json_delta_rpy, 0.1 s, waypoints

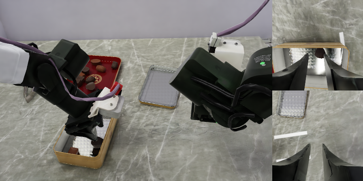R 214 -139 138, 81 -12 -58, -15 -99 1, 27. L 210 116 62, -3 -60 -80, -98 19 -11, 39. Camera -138 12 516, 73 2 -68, 0 -100 -2

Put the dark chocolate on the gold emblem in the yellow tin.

{"right": {"position": {"x": 0.8, "y": 0.2, "z": 0.8}, "rotation": {"roll": 0.3, "pitch": -0.2, "yaw": -0.3}, "grip": 0.29}, "left": {"position": {"x": -4.6, "y": 7.8, "z": 38.7}, "rotation": {"roll": -4.2, "pitch": -7.5, "yaw": 1.2}, "grip": 0.42}}
